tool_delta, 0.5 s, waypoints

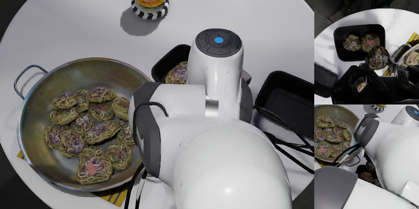R 94 948 402, 1 100 -8, -100 1 -5, 52. Camera 1105, 0 88 47, 100 0 0

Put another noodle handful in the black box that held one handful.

R508440515501504501460
